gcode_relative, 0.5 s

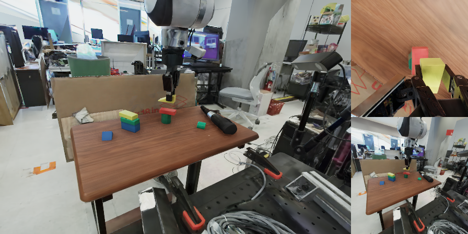R 636 2 111, 0 0 -100, -72 69 0, 29. Camera 112 300 294, 78 -48 -40, -50 -86 7

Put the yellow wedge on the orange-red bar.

G91 G1 X5.4 Y-5.2 Z-0.7 A0.0 B-0.1 C-0.9 S0.0
